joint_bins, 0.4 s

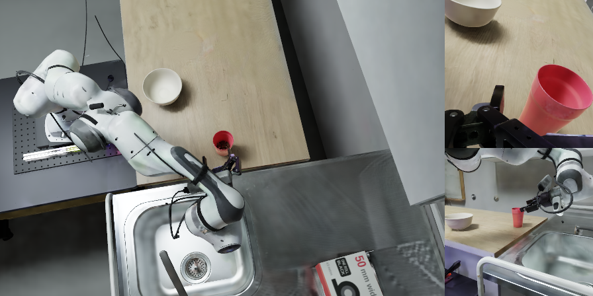R joints -42 55 -17 -59 57 55 23, 508 -309 128, 7 94 -34, 95 4 30, 88. Camera 456 -682 1342, 6 30 -95, 98 -19 0

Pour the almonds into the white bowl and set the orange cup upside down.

115 150 137 149 146 126 163 254
